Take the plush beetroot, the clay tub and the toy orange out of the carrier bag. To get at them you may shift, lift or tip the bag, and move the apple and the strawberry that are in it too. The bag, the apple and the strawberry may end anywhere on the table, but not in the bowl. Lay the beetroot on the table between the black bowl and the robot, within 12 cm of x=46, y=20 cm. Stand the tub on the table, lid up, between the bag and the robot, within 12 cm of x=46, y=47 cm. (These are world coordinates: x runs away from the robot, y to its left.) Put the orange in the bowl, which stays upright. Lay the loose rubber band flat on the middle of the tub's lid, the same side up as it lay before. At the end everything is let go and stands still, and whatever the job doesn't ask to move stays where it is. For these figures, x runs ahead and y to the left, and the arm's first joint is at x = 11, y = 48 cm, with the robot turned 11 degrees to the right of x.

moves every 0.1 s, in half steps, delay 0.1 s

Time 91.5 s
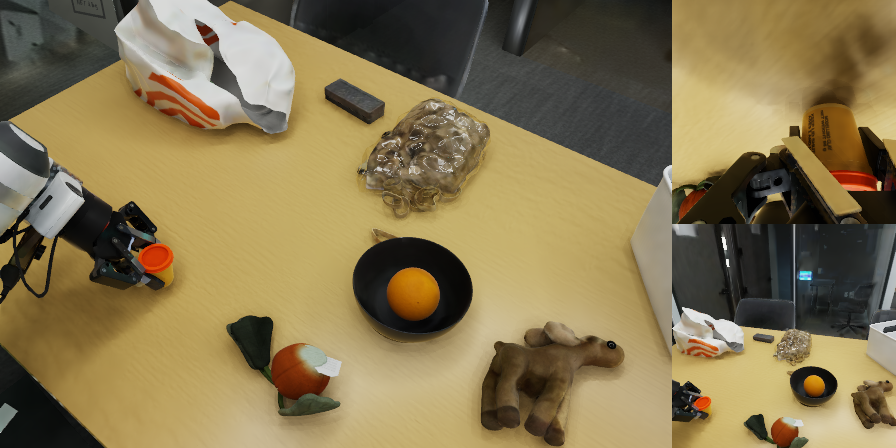C549 R436681381562578494508501600046e387541308

R494518504
R494520504
R494522504
R494520504
R500500500500500500490
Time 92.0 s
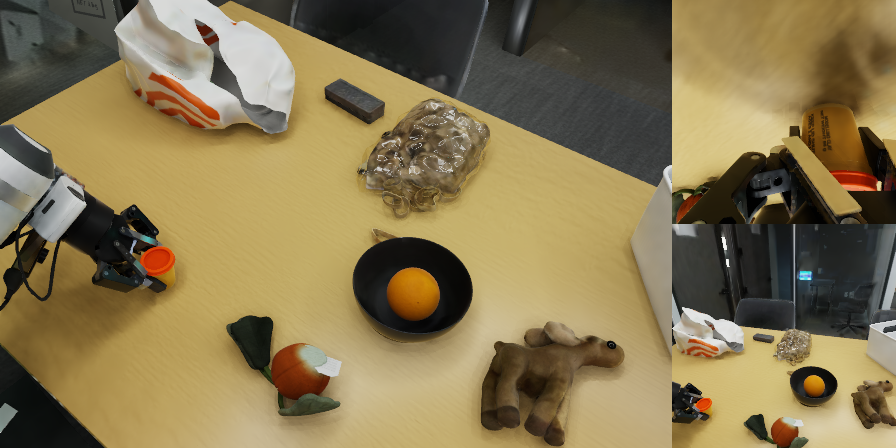C549 R436682382563578495508500600046e388541310

R500500500
hold
hold
R500500498500500500529
R498500498500500500529
R498500498500500500529
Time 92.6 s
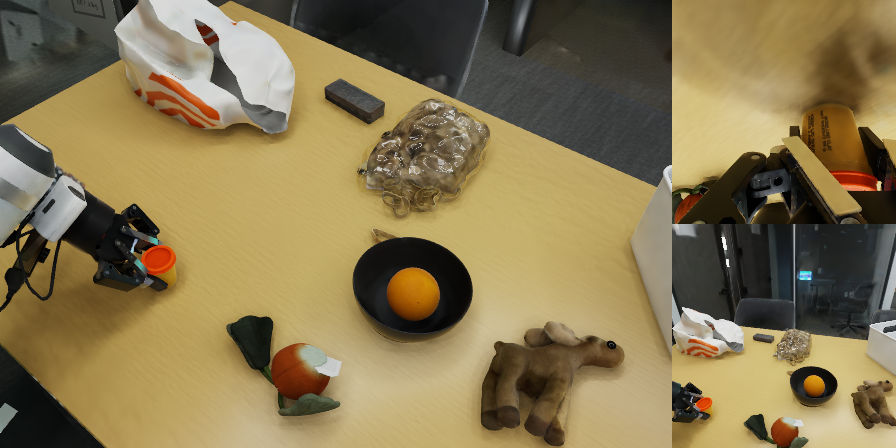C549 R437682382563577495508500600054e388541310

R498500498500500500522
R500502498500500500513
hold
hold
hold
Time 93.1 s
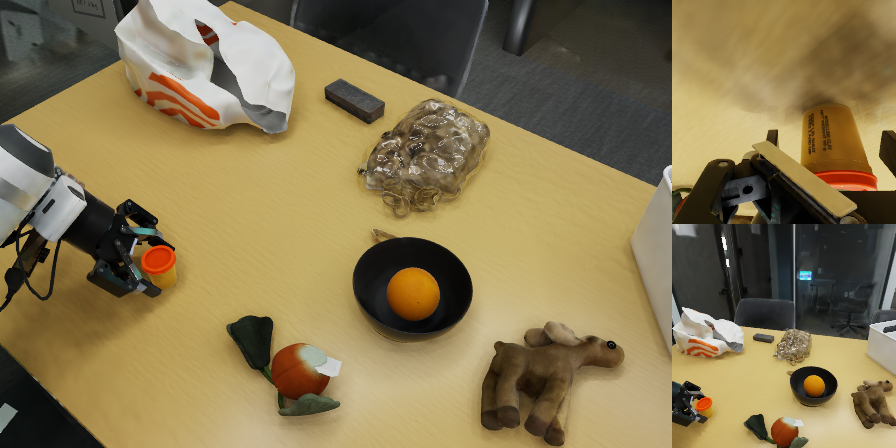C549 R437683382563577495507500600076e387541309

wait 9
R484482501
R470466501
R454430502502504502500
R440396502502504504500
R458364503504508510492
R480344503507514516492
R522374505509516520488
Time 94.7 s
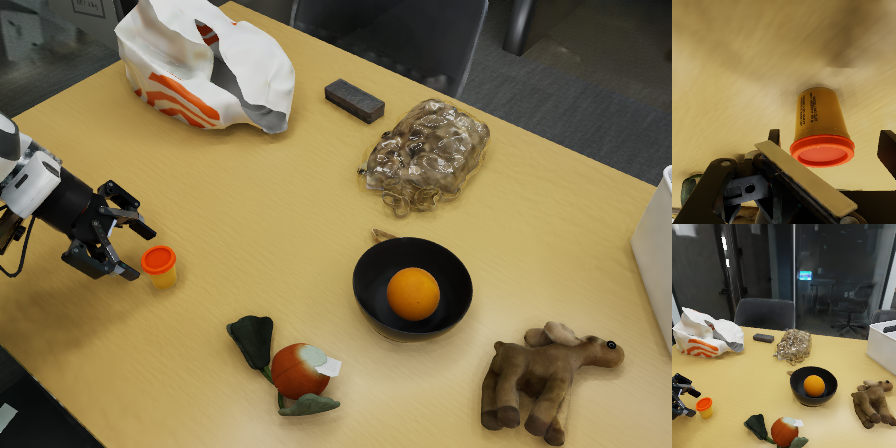C549 R430668383561579492514500599067e383541299

R554412510511516522494
R572452512509516524495
R580484513505516524495
R583500523505516524495
R583508533505514524500
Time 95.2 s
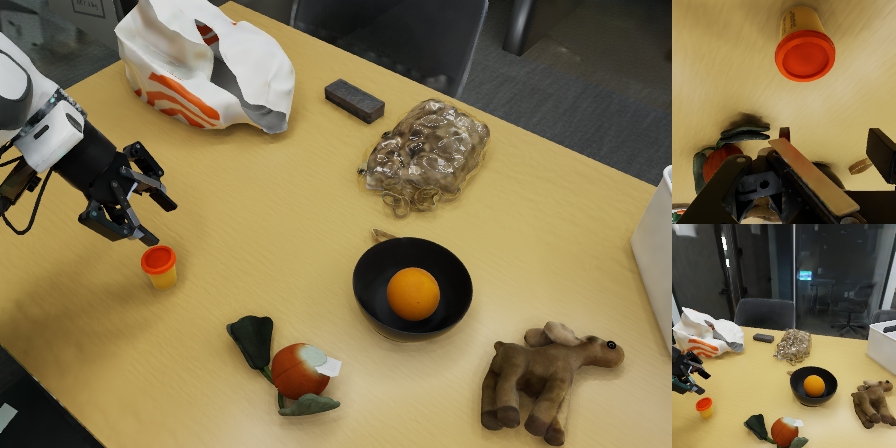C549 R442656383554584491524495597058e382541290

R585512539505514524495
R587514541507512524495
R590512543507512524500
R563510536505508518500
R565508538505508518495
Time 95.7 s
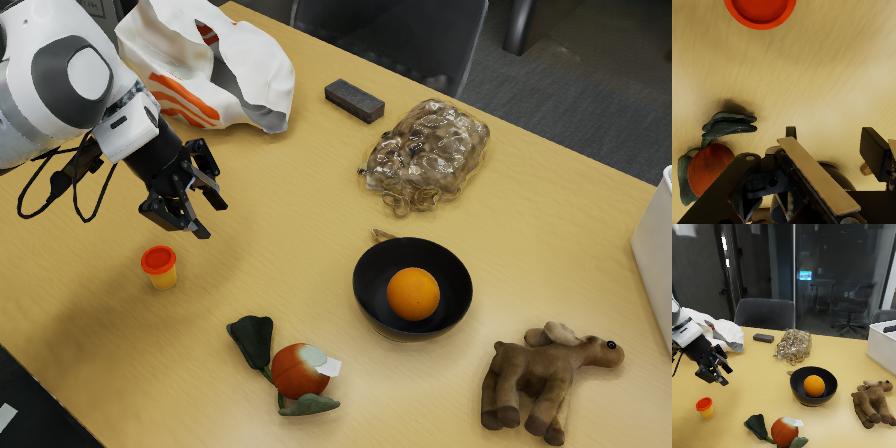C549 R459657386545589488534495594051e388541299

R567508540507508518495
R581506541509510520500
R565504536507506516500
R571506536507508516495
R573506538509508516495
